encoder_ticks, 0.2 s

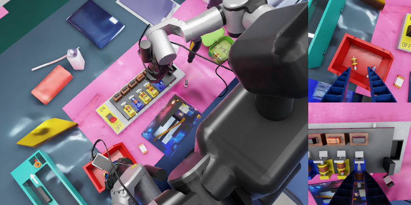R joints -69 -31 70 -81 -67 79 -22, 370 -56 91, 2 0 -100, -6 -100 0, 18. L joints -26 92 -80 -144 -1 66 -21, 242 340 128, 50 15 -85, 28 -96 0, 35. Camera 62 298 1150, 23 -24 -94, -73 -69 0
1267,1699,2846,1125,1291,2946,1801,18,1753,3096,1140,411,2032,2793,1804,35

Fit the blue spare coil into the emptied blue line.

1274,1705,2851,1141,1296,2934,1789,0,1753,3096,1140,411,2032,2793,1804,36
